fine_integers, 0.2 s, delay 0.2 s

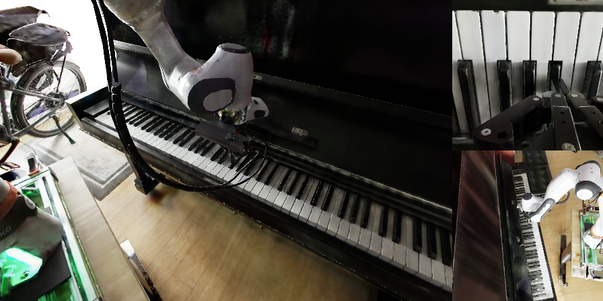R 534 -98 13, -1 1 -100, -30 95 1, 1. Camera 209 -469 530, 45 56 -70, 76 -65 -4
53367,-9761,1320,4835,-30984,-117,78

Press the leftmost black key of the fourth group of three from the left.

55014,-14747,4622,4829,-30989,-27,16
